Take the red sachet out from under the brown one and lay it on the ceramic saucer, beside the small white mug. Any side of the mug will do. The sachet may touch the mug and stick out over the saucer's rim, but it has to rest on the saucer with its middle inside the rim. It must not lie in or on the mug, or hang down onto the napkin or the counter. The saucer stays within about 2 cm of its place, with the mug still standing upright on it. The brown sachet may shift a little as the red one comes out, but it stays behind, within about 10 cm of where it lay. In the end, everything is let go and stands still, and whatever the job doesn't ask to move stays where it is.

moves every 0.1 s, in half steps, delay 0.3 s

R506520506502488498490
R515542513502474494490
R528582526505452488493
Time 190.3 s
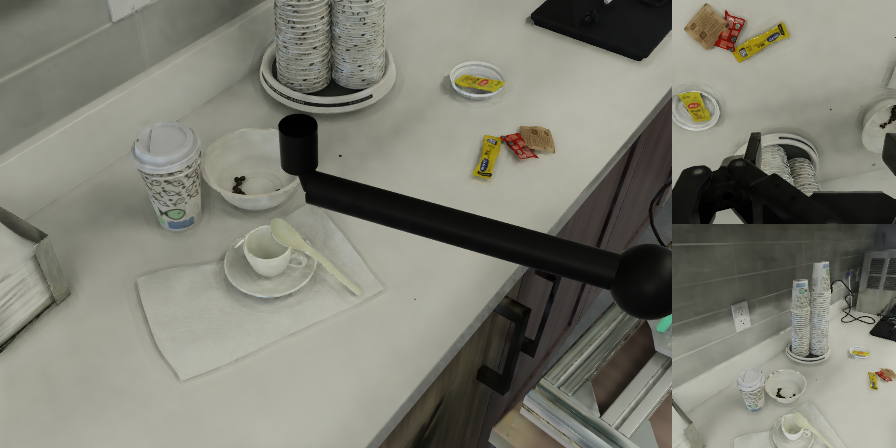C545 R557618468472596506431484430089e649538369

R537612539507434483500
R539636543509422481500
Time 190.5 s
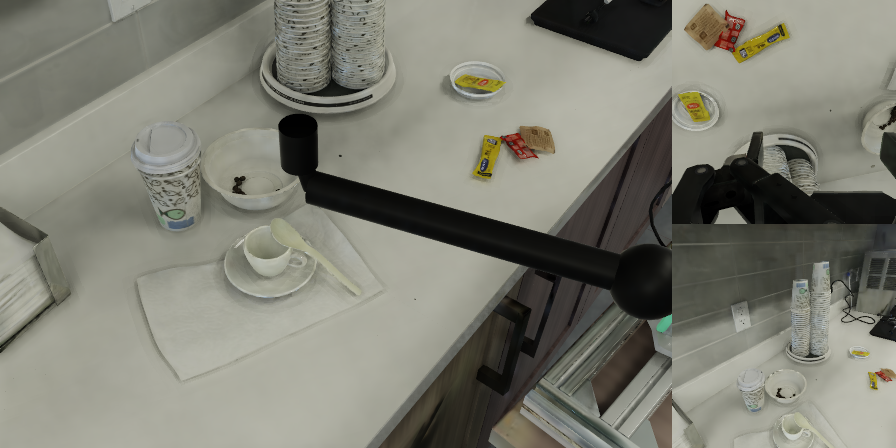C545 R558619467472596505432484428082e648538369

R537646545508416479500
R531650542508414479500
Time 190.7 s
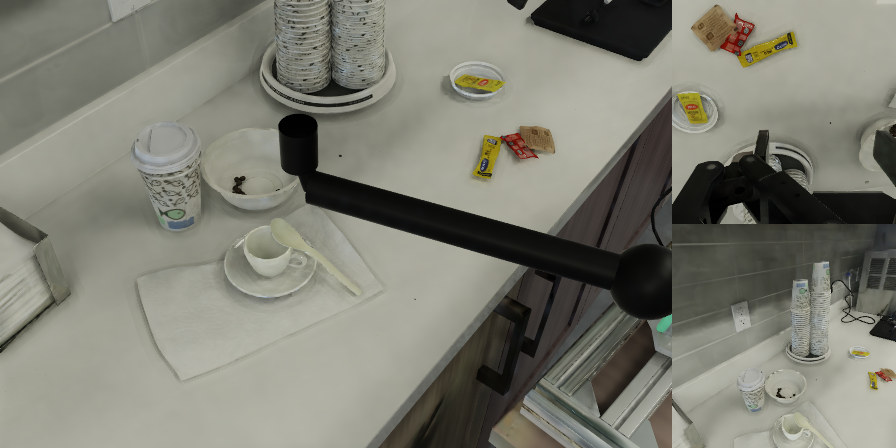C545 R560622468474596503438486423078e648537371

R527650540508414479500
R523652536510414477500
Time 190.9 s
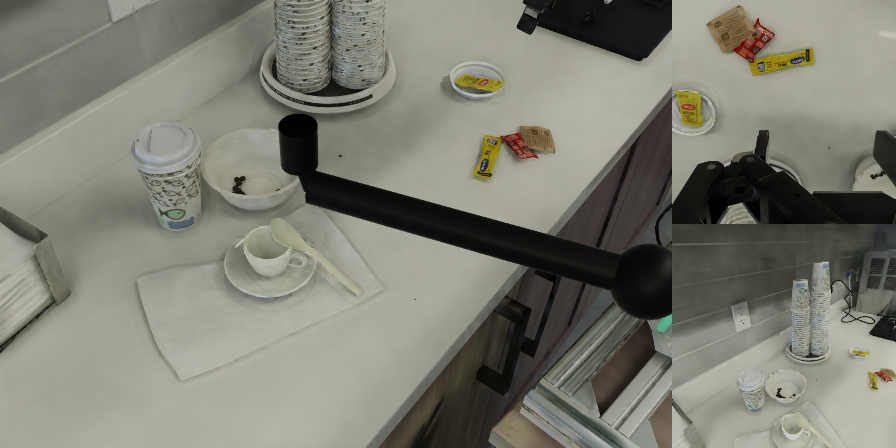C545 R564634471479598500457491410078e645533379

R523654534510412477500
R518640531510422479500
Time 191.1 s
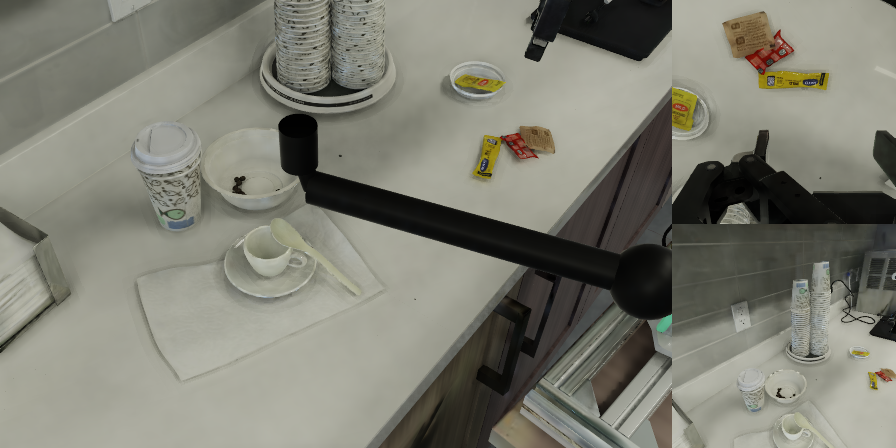C545 R567645473483599498477494403078e641530387

R518624529509432481500
R514594525507448485500
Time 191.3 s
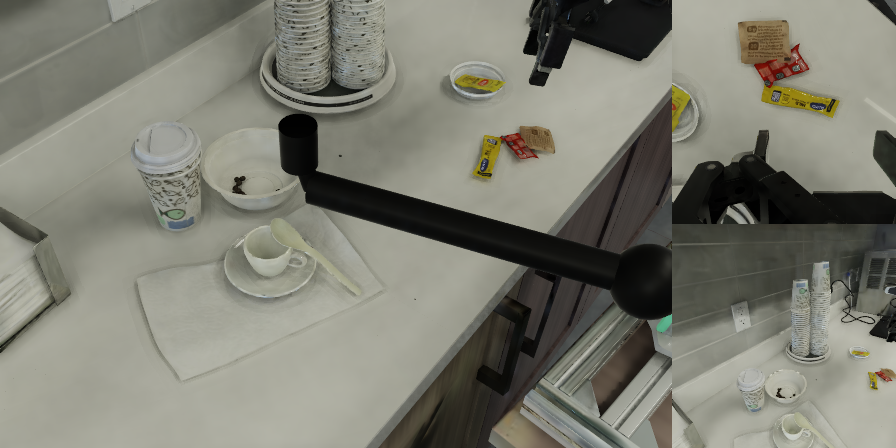C545 R568656475488599497498497400078e635527396

R510568525507460487500
R504538524506474494500
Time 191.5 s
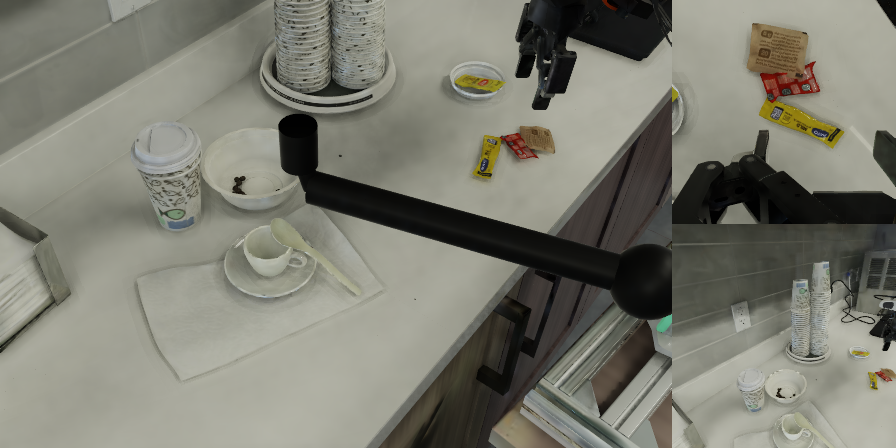C545 R570666476494600497517498401078e626525405

R500516524504484496500
R497504520504492500500
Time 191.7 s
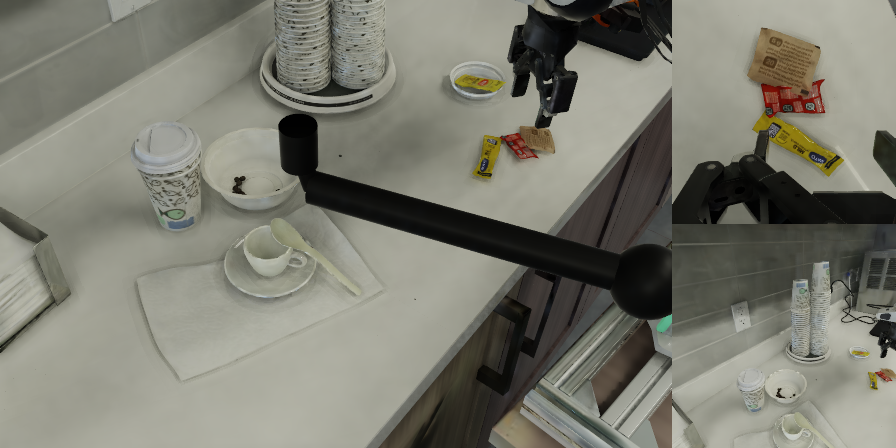C545 R571673476498600498529498404078e619524411

R495498518
R495496516
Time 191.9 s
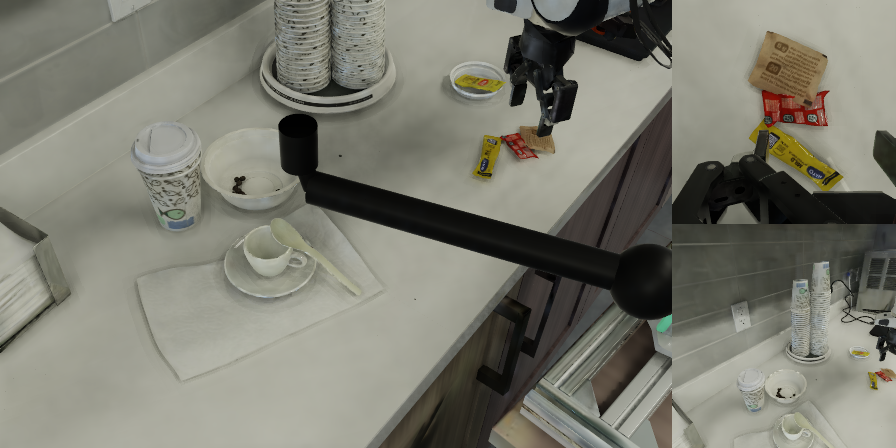C545 R572677477500600498535498406078e614525413

R495496514
R497498512
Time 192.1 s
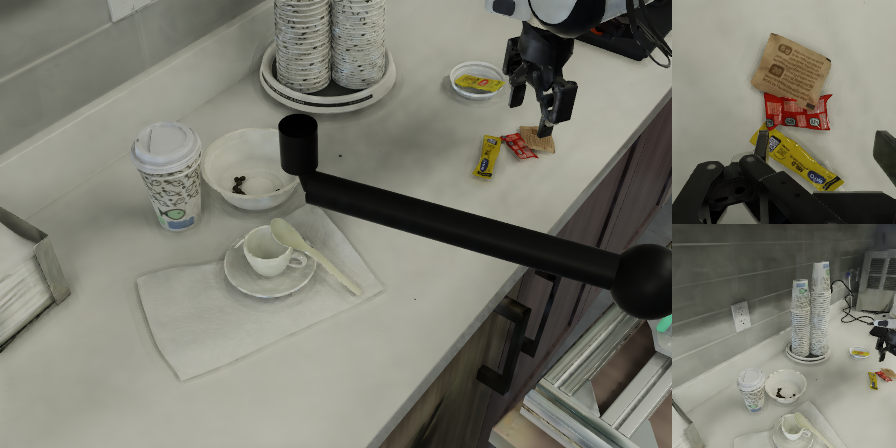C545 R572677477501600498537498407078e613525414

R497498508
R498500504
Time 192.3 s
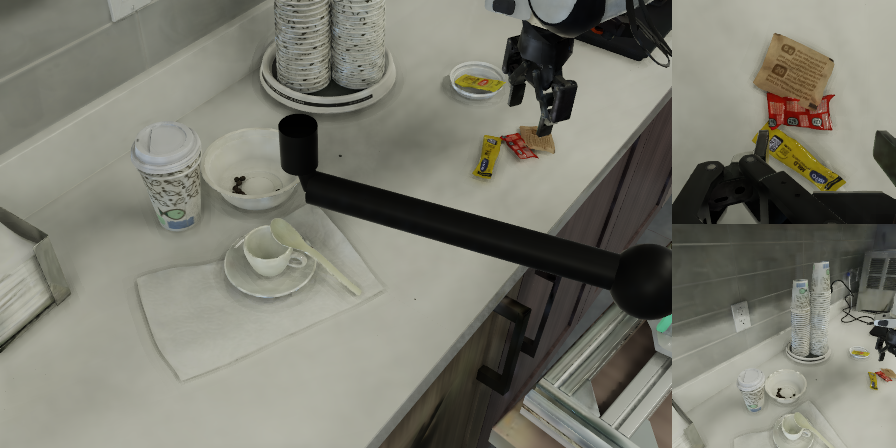C545 R572677478501600499537499407078e613525414

hold
hold
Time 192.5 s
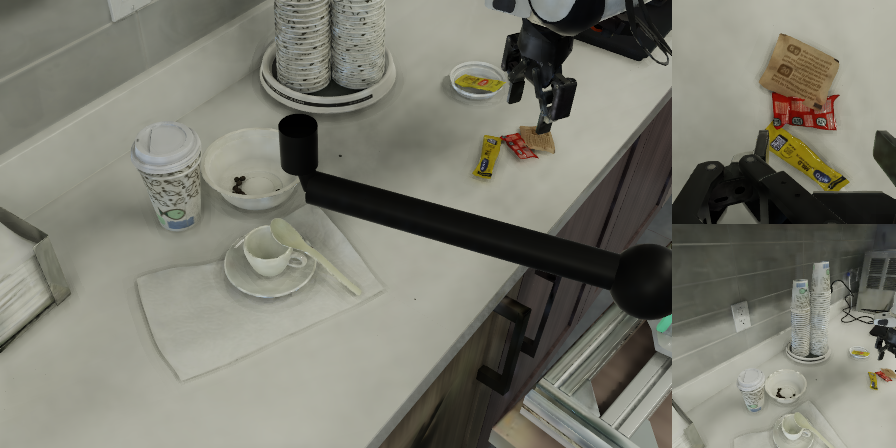C545 R571677479500600500538500407078e613525414

hold
hold
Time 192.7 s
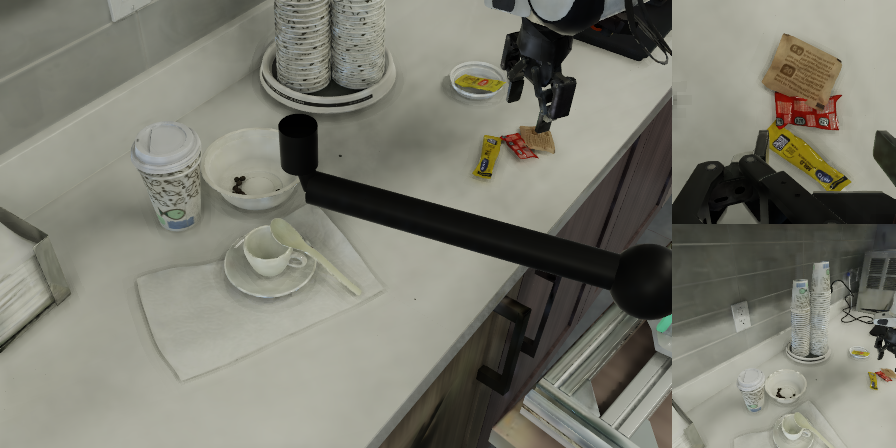C545 R571677479500600500538500407078e613525414

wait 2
R502524502
R504544504500498500500
R506558506
R510562503500494496500
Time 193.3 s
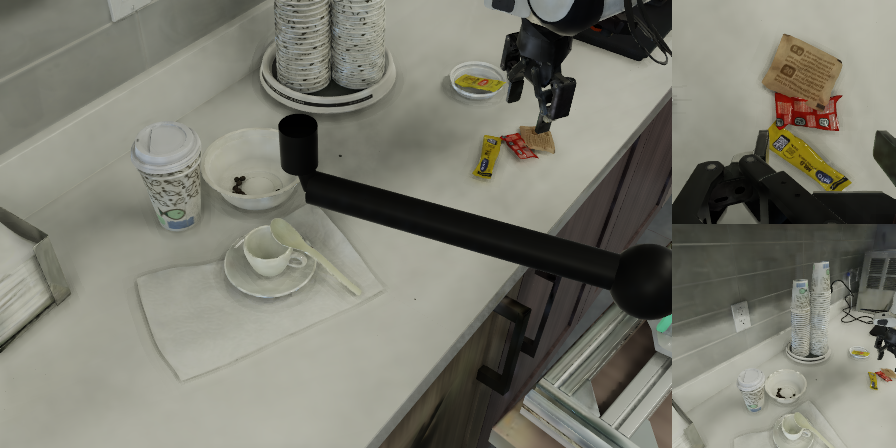C545 R571677479500600500538500407078e612525415

R510556505500494496500
R506538506500496496500
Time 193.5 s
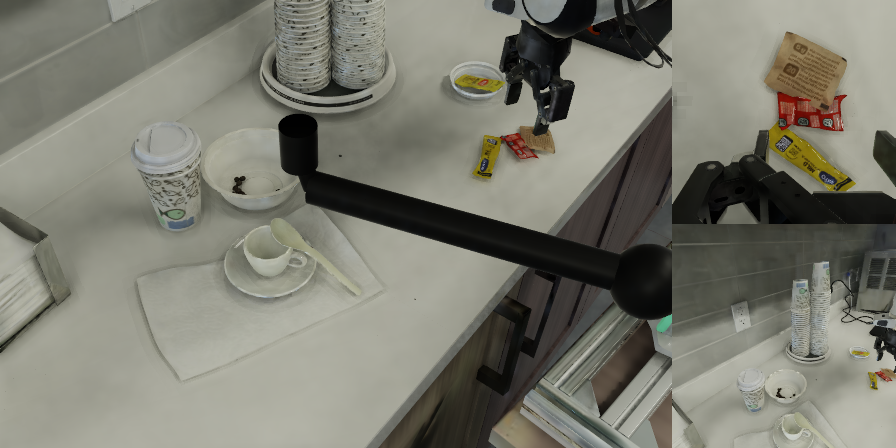C545 R571679480498600500538501407078e609525416

R500530506
R496524502
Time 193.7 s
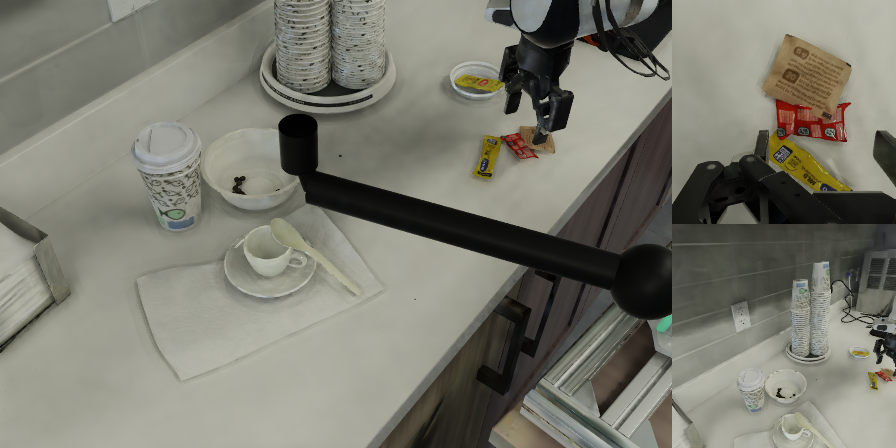C545 R572683480498600500538500408078e604526419

R494522498
R496524498
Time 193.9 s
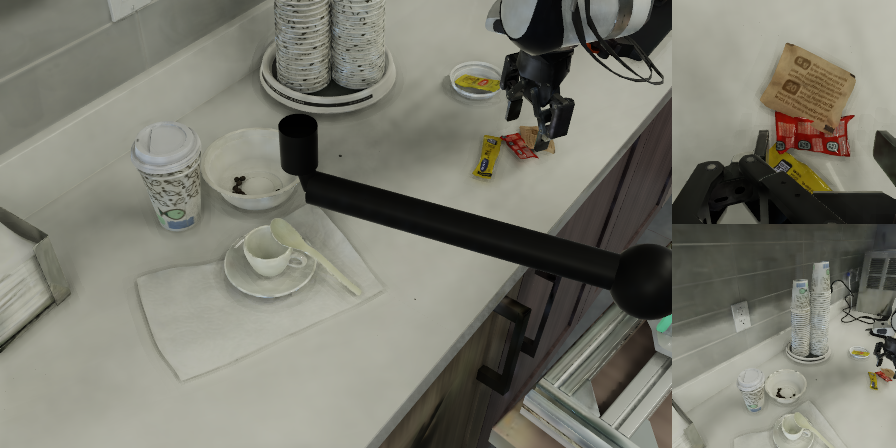C545 R573687480499600500539500408078e599528421

R500524500
R502524500
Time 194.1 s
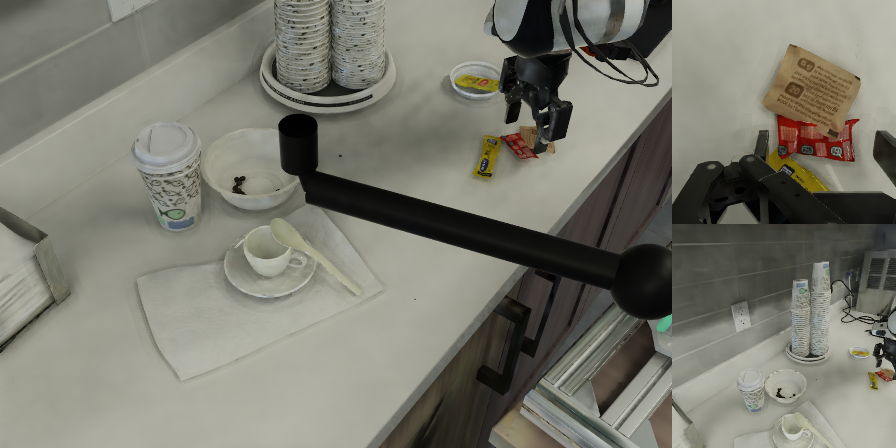C545 R572688480500600500539500408078e596528422

R502518502
R502512502
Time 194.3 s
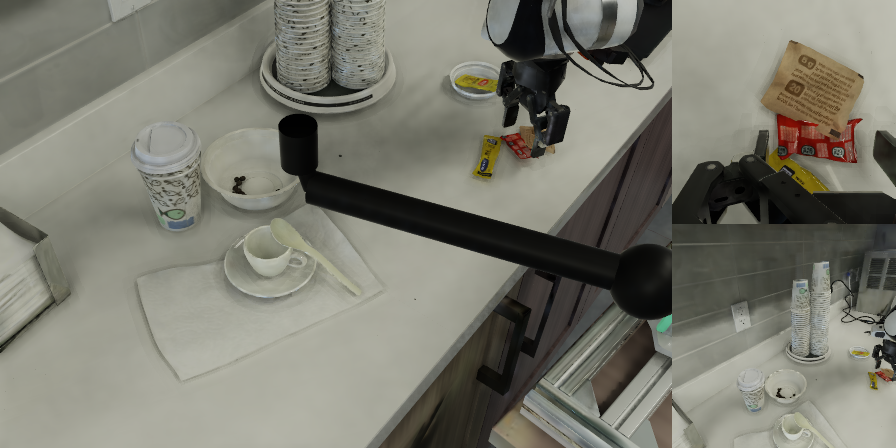C545 R572689480500600500540500408078e594529423

R500506502
hold
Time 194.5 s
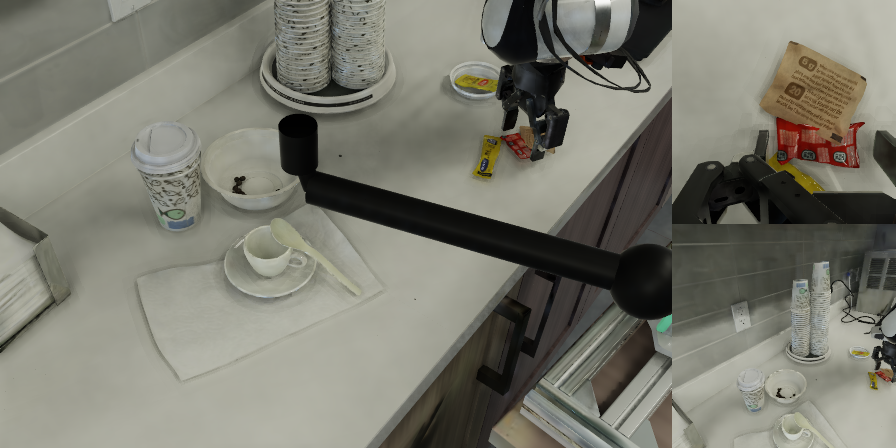C545 R572691480500600500540500408078e592530424

hold
hold
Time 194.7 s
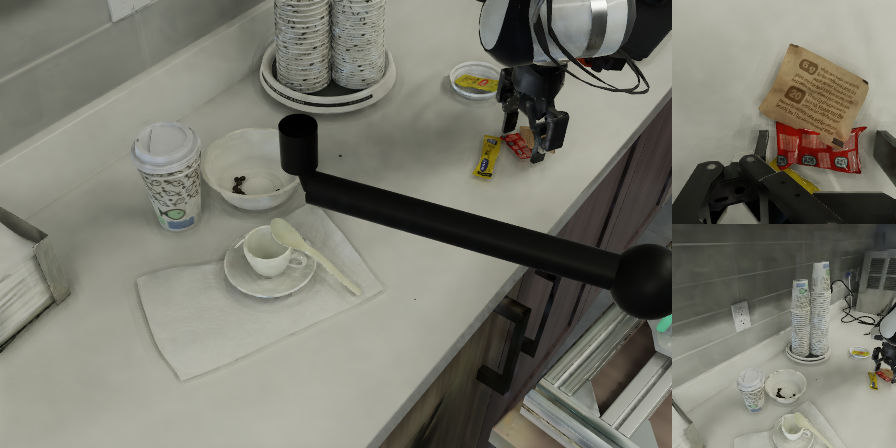C545 R572692480501600500540500408078e591531425

hold
hold
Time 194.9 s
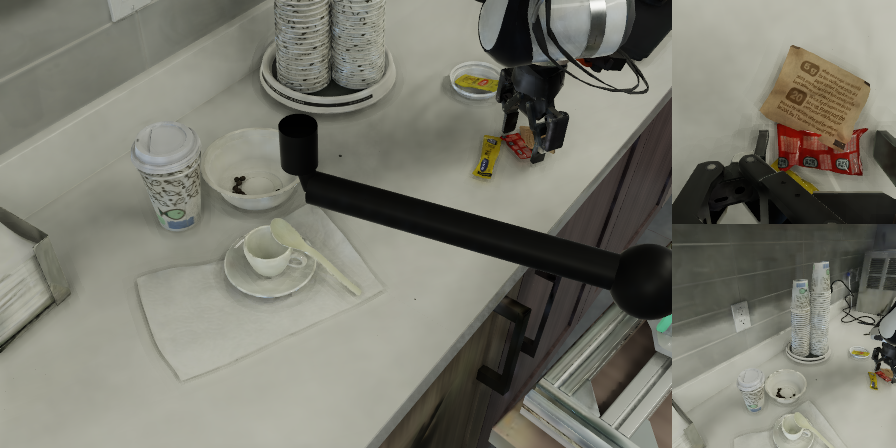C545 R572692480501600500540500408078e590531425

hold
hold
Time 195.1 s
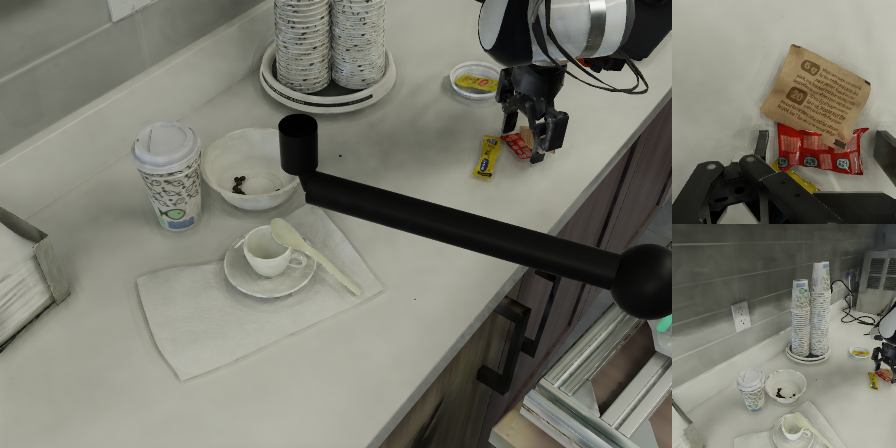C545 R572692480500600500540500408078e591531425

hold
R498498498500500500460
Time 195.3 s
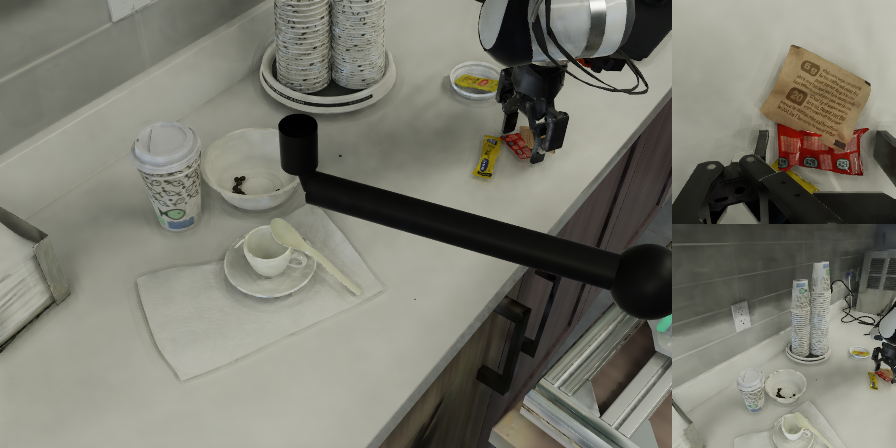C545 R572693480500600500540499408078e591531425

R498498498500500500460
R498498498500500500460
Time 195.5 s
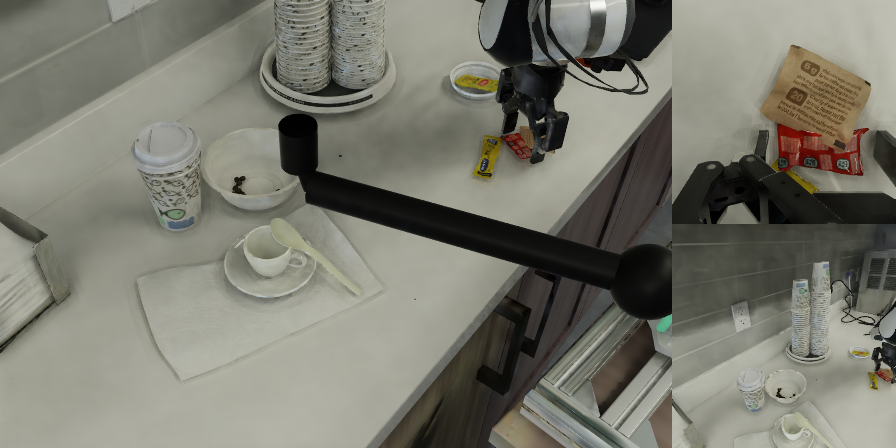C545 R572693480500600500540499408078e591531425

R500498498500500500460
R506498494500500498460e498500500
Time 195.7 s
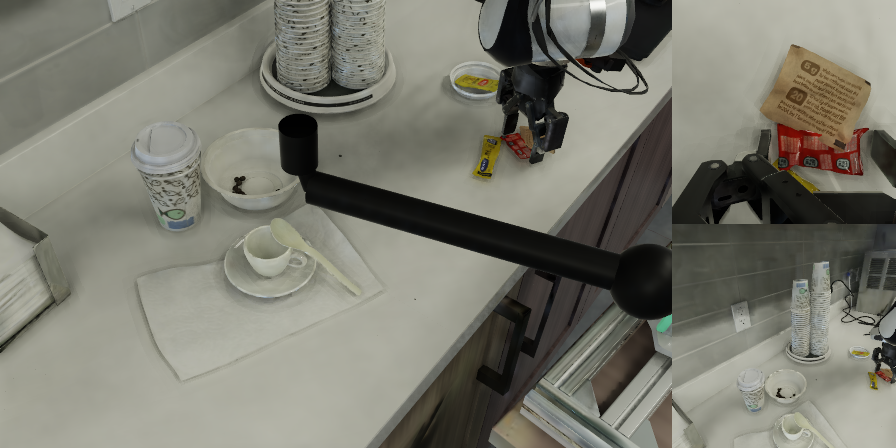C545 R572692480500600500540500408071e591531425

R507498491500500498460
R505498492500500498460
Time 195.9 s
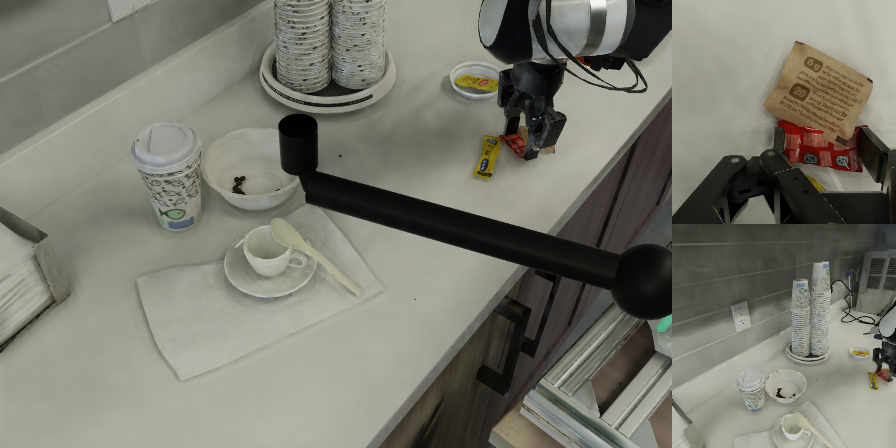C545 R572692481499600500540500408057e591531425

R505498492e496502500
R505498492e496502500
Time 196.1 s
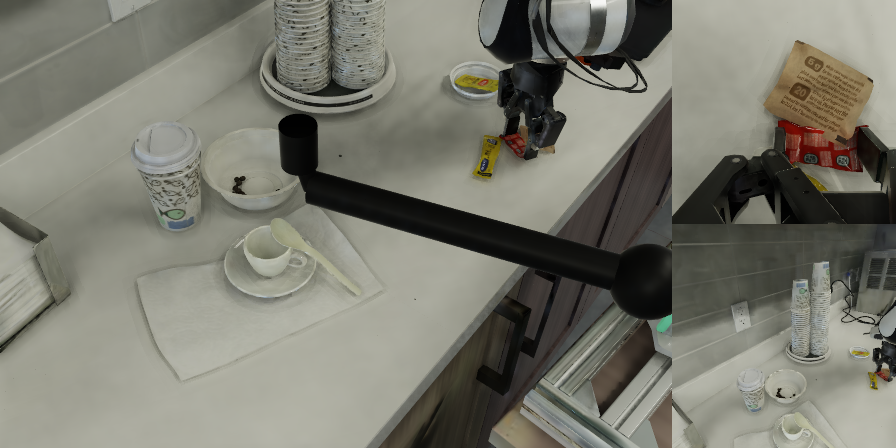C545 R572692481499600500540500408057e591531425

R505500490e496502502
R505500490e498502502
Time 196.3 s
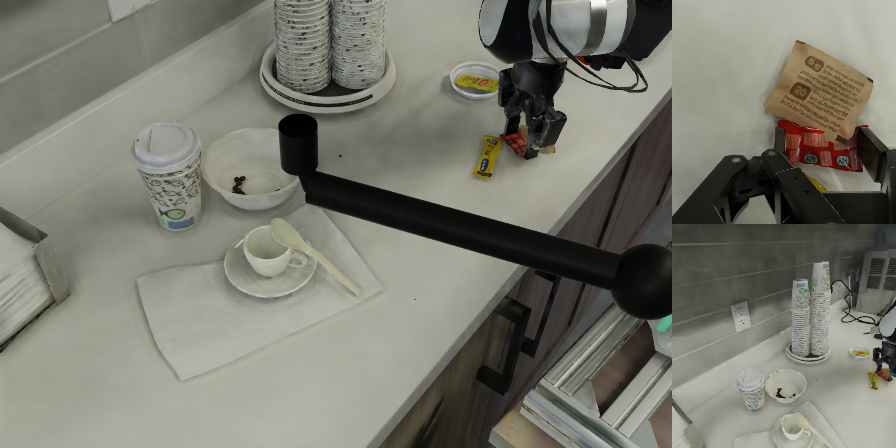C545 R572692481499600500540500408057e591531425

R503500490
R503500492
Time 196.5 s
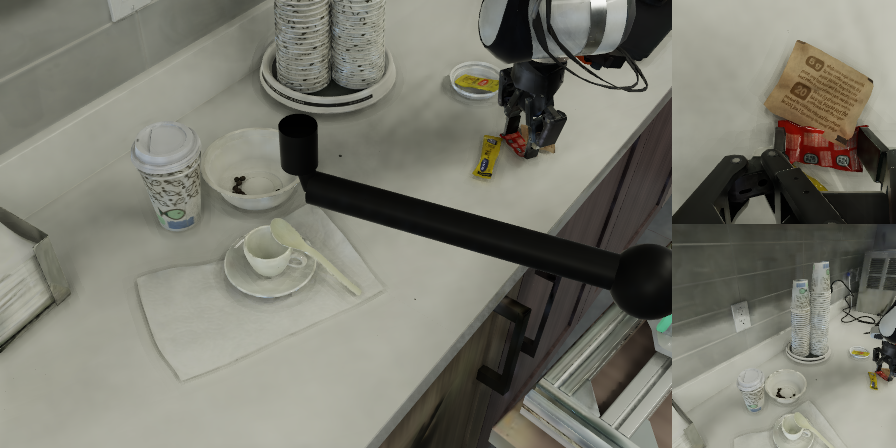C545 R572691481500600500540501408057e591531425

R502498496
hold
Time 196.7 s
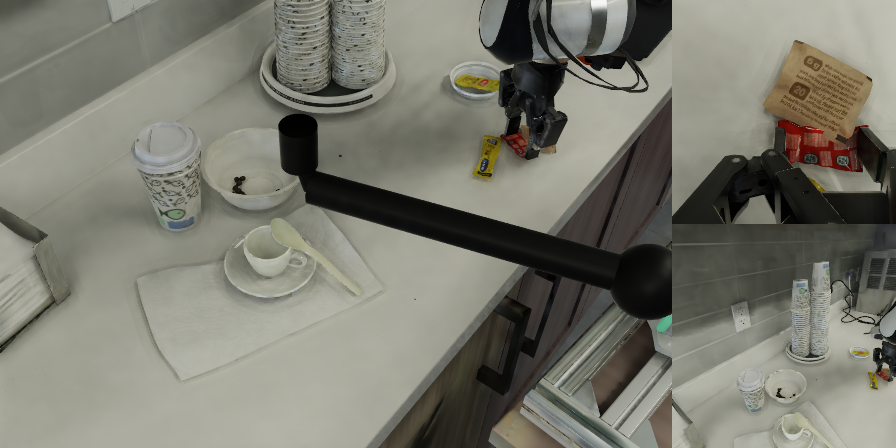C545 R572692481500600500540500408057e591530424

hold
hold
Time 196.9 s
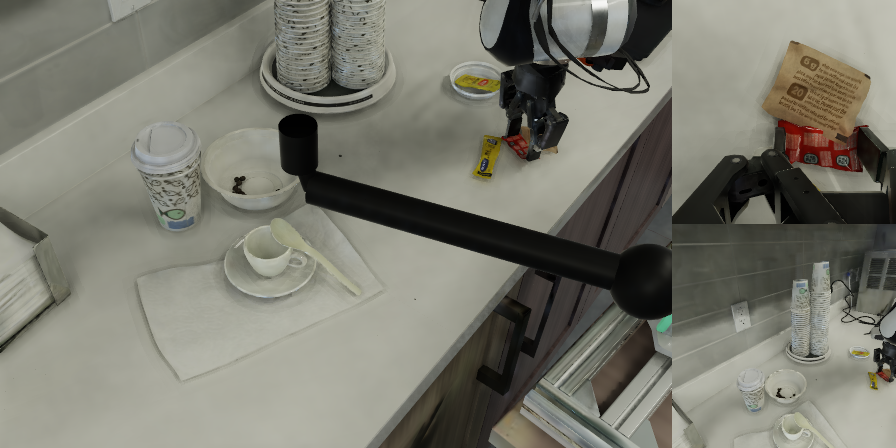C545 R573692480500600500540500408057e591530424

R498498498
R498498498
